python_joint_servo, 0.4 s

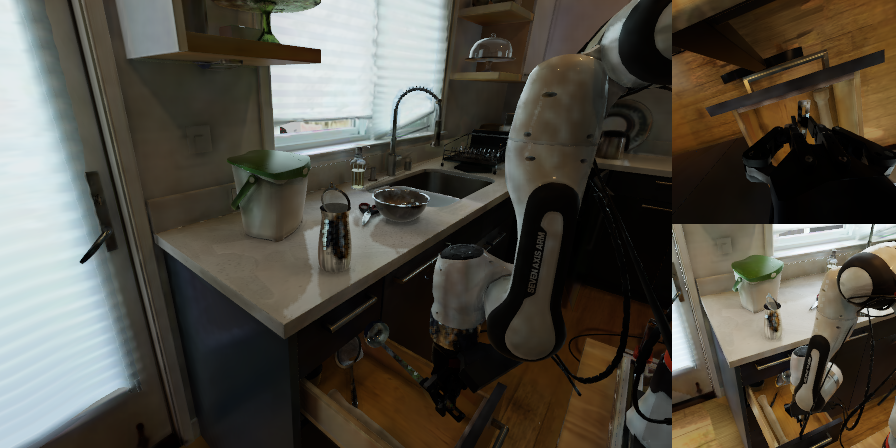R joints 15 22 4 -157 -6 177 43, 330 138 -177, -6 1 -100, 31 95 -1, 21. Camera 167 664 419, 62 -69 -37, -74 -67 1
arm.servo_j([0.270, 0.377, 0.075, -2.744, -0.098, 3.086, 0.744])
arm.gripper.move(0.021)

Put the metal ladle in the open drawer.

arm.servo_j([0.306, 0.619, 0.019, -2.622, -0.111, 3.224, 0.747])
arm.gripper.move(0.000)
